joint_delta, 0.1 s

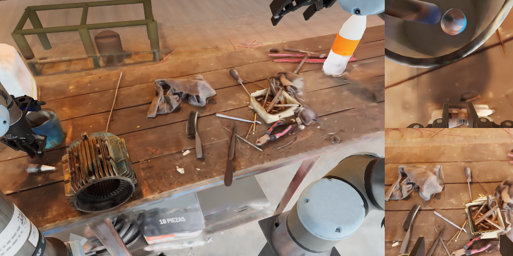R joints -72 -53 -111 -77 81 15, 376 -413 447, 52 0 -86, 0 -100 0, 88. L joints -75 -102 -121 -47 90 35, 490 339 55, 0 -1 -100, -35 -94 1, 25. Camera -127 -3 715, 64 -21 -74, -30 -95 0

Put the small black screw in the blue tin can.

L499525517459500499476
